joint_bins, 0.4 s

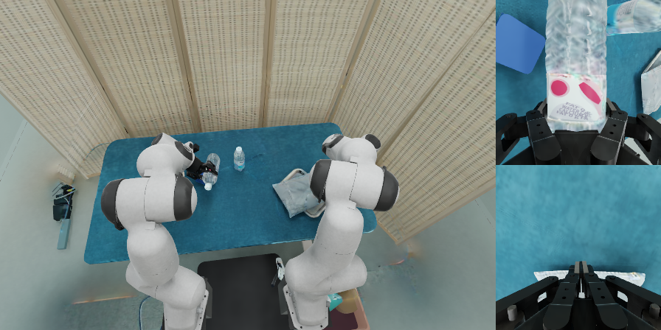R joints 2 17 -27 -130 34 148 -30, 509 -480 105, 18 10 -98, -91 -37 -20, 1. L joints -23 10 24 -133 -50 128 -11, 494 152 134, -3 -54 -84, 6 -84 54, 60. Camera -158 12 1217, 55 -4 -84, -5 -100 1

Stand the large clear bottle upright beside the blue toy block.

128 128 128 128 128 128 128 0 139 148 129 160 113 86 85 62
